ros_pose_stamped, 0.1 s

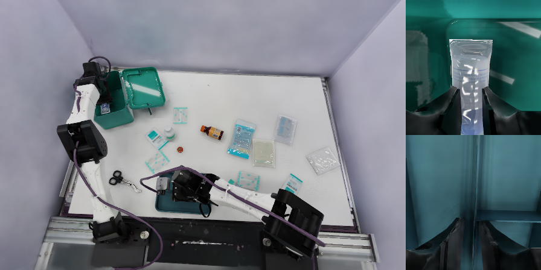R 156 81 24, -1 49 -87, 100 1 -1, 17. L 553 503 24, 38 35 -86, 36 -91 -21, 21. Camera 49 10 866, 39 2 -92, 5 -100 0
right_pose: {position: {x: 0.1556, y: 0.0807, z: 0.0244}, orientation: {x: -0.681, y: -0.687, z: -0.175, w: 0.183}}
right_gripper: {position: 0.0174}
left_pose: {position: {x: 0.5529, y: 0.5032, z: 0.0245}, orientation: {x: -0.951, y: -0.155, z: -0.224, w: 0.148}}
left_gripper: {position: 0.0212}

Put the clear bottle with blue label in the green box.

right_pose: {position: {x: 0.1539, y: 0.0796, z: 0.0233}, orientation: {x: -0.681, y: -0.688, z: -0.173, w: 0.182}}
right_gripper: {position: 0.0180}
left_pose: {position: {x: 0.5620, y: 0.5029, z: 0.0321}, orientation: {x: -0.947, y: -0.158, z: -0.240, w: 0.145}}
left_gripper: {position: 0.0094}
